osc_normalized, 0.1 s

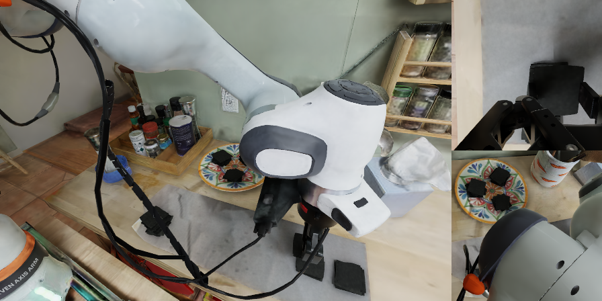R 332 -529 75, 2 2 -100, 98 17 2, 50. Camera 34 -536 524, 68 44 -58, 49 -87 -7

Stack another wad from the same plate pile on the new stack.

[0.001, 0.002, -0.047, 0.001, 0.005, -0.003, 0.23]
